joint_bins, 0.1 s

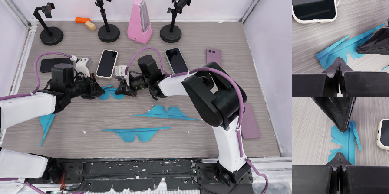R joints 37 129 69 27 -53 -28, 322 102 22, -10 94 -33, 99 10 0, 0. L joints -11 92 34 13 23 -14, 324 167 33, 56 -51 -66, -27 -86 44, 0. Camera 15 -13 709, 38 -1 -92, 0 -100 1

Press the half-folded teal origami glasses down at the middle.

128 128 128 128 128 128 0 128 131 128 129 128 128 0
